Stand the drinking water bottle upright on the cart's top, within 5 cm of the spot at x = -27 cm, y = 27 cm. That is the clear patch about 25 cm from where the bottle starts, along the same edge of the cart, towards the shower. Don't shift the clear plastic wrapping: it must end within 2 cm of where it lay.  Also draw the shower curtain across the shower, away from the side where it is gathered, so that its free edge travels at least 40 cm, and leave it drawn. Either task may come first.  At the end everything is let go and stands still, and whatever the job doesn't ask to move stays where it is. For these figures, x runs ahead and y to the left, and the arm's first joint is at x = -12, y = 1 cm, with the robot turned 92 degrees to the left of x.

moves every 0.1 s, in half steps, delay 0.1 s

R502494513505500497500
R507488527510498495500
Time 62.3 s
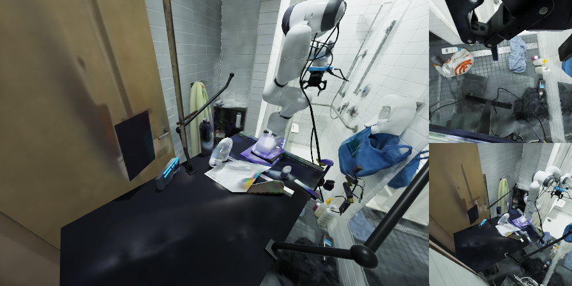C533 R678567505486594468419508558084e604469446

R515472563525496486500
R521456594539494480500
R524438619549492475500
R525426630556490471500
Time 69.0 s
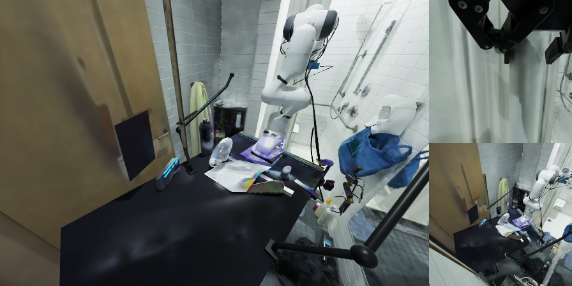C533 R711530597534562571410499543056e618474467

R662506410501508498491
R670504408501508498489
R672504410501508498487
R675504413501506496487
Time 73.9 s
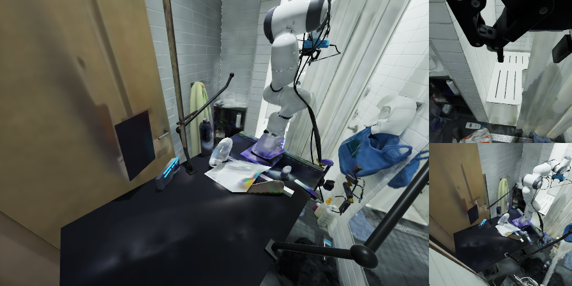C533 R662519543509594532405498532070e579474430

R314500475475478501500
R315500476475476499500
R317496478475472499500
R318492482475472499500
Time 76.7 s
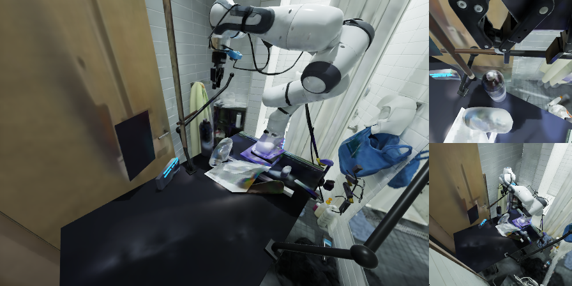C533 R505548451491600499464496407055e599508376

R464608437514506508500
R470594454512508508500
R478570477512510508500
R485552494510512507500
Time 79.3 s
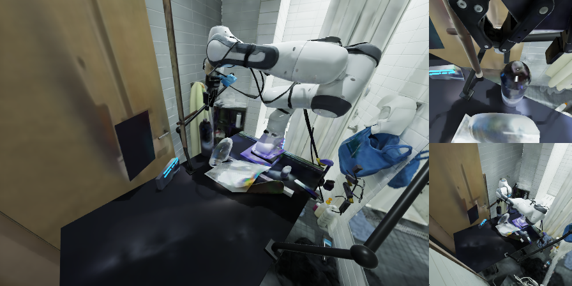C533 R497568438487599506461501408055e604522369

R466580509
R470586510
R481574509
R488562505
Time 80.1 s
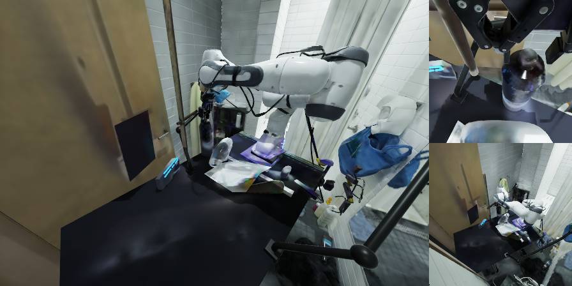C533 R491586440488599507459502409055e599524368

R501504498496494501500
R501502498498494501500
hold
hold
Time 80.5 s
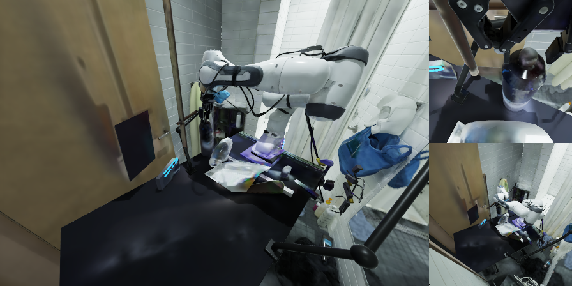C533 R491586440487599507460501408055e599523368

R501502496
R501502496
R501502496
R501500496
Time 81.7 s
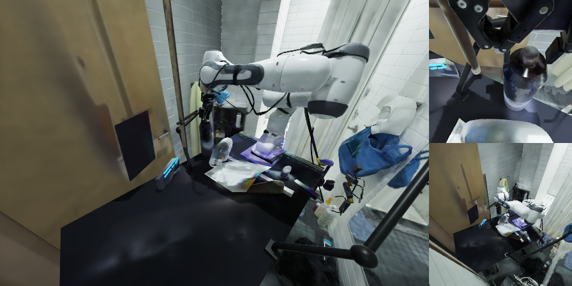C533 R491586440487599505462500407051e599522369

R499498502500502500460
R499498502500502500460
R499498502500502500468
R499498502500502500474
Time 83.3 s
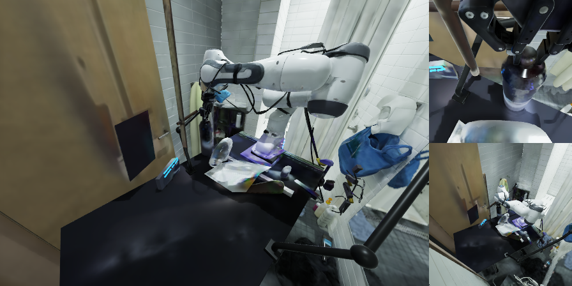C533 R492584442486599506460500408026e600521369

R569462564
R585474573501494498490
R600486573501492498490
R607492569501492498490
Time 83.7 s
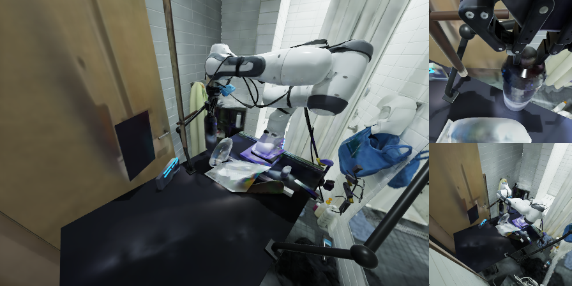C533 R502580453487599506458500409026e601519370

R613494562502490501490
R615492556503490503490
R613494549505490504490
R610494544505492506490
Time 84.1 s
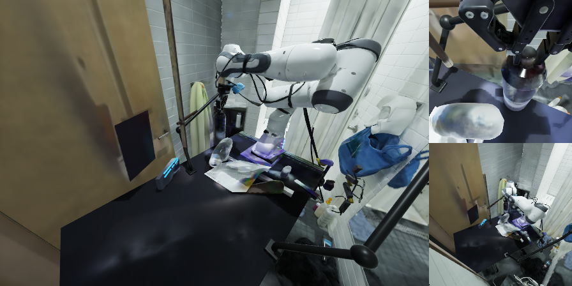C533 R518580463487599505458499409026e607519370

R594500536507492504490
R580504527507492504490
R555510518508492502490
R536514513506492502490
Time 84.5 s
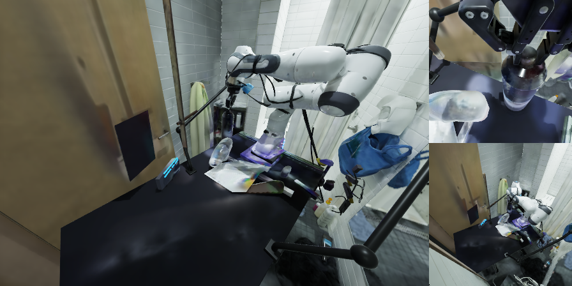C533 R530582468485599505458498409026e613522369

R521514508506492502490
R509514505506492502490
R501514502506492502490
R497512503506492502490
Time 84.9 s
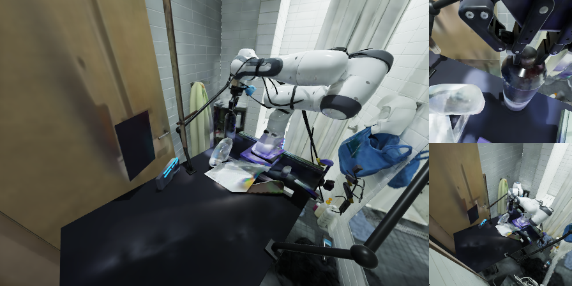C533 R533584468485599505458498409026e615524369

R496508505508492502490
R496506507507492504490
R494502505505492504490
R496502505505492504490e504514495
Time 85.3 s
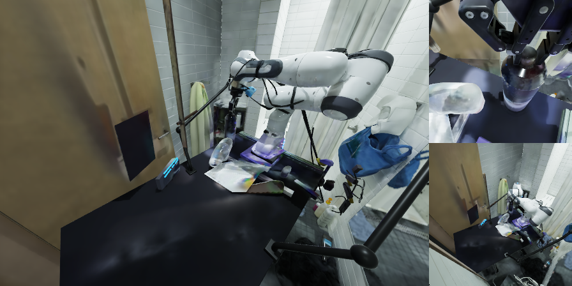C533 R533585468485599505458498409026e616524369

R496502505506492502490e503514497
R496502505506492502490
R498502506506494502490
R501502504
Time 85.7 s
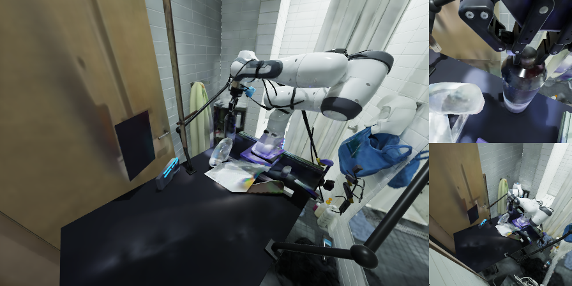C533 R532585468484599506461499408026e616525369

R503502505
R503502503
R503502503
R503502503
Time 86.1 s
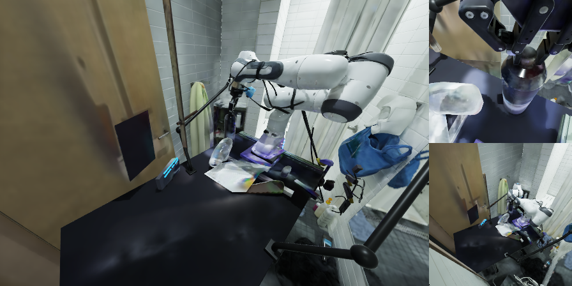C533 R532585468483598507462500408026e616526368

R503502503
R503502503
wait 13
R502500501499500498539
R502500501499500498539
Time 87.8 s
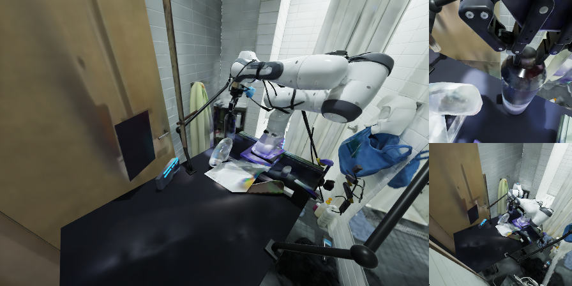C533 R532585469483598507462500408026e616526368

R502496499499500498539
R497490495498500501530
R492474491497500503521
R491460489497498503512
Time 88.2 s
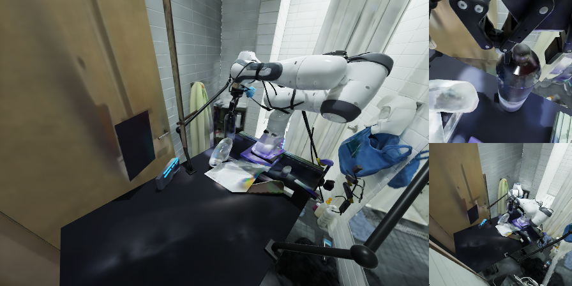C533 R534586470486599509461503408062e616526368

R489434486494498505500
R487414482494498505500
R488402478493498504500
R488396476493500504500
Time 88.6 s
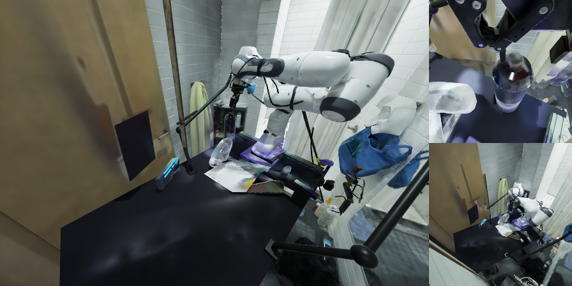C533 R534578471485598510462504408065e615525368

R490412476493500504500
R490428476493500504500e494484505
R492452477491500502500e499486504
R493470475491500502500
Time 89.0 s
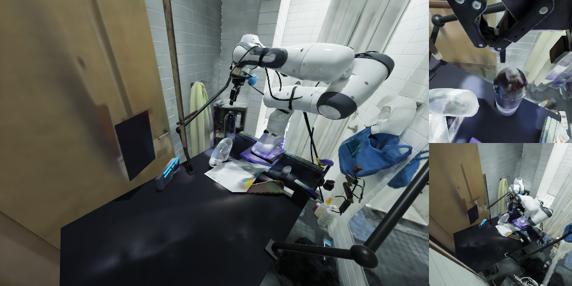C533 R534568471485598511462504408065e614525369

R491480474491502502500
R491482474491502502500
R491482474491502502500
R491482474491502502500
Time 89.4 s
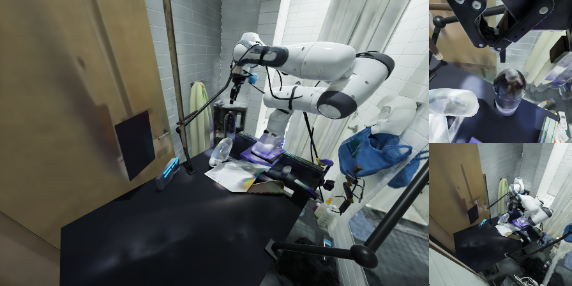C533 R534567471485598510463504407065e614524369

R491484481491502502500
R495488488493502502500
R497496495
hold
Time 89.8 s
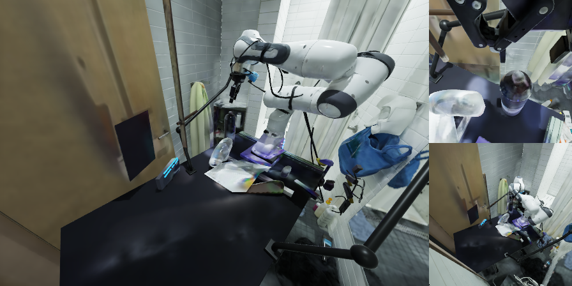C533 R533565468484598507462501408065e614524369

hold
hold
hold
hold
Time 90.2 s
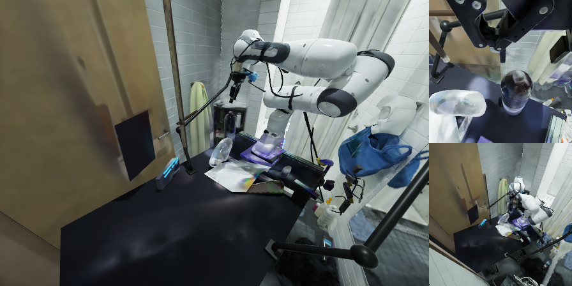C533 R533566468484599506461500408065e614523369

hold
hold
hold
hold
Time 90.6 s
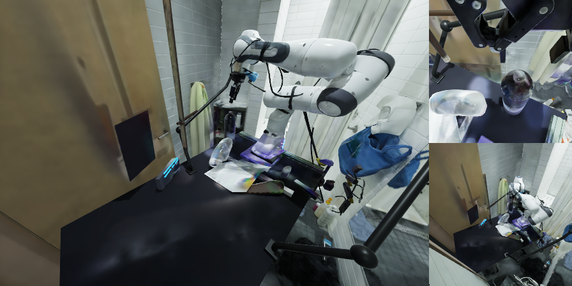C533 R533566468484599506462499408065e614523369

hold
hold
hold
hold
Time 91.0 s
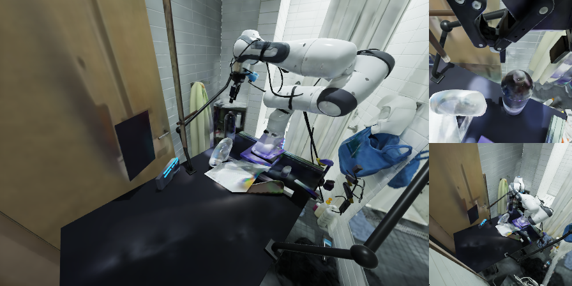C533 R533566468484599506462499408065e614523369

hold
hold
hold
hold
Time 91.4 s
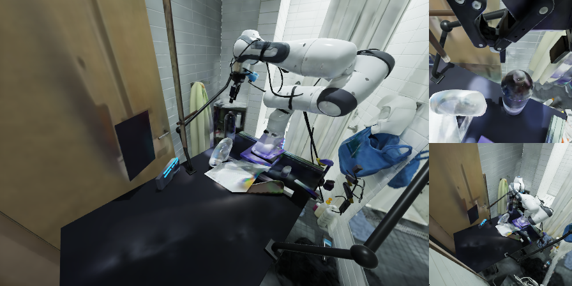C533 R533566468484599506462499408065e614523369

hold
hold
hold
hold
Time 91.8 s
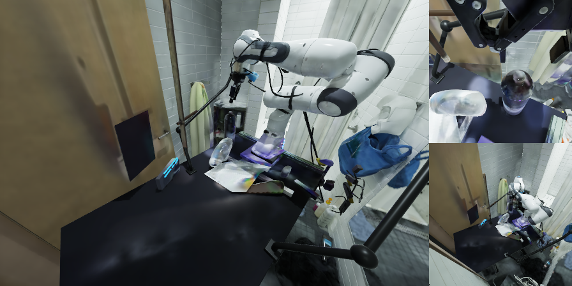C533 R533566468484599506462499408065e614523369

done
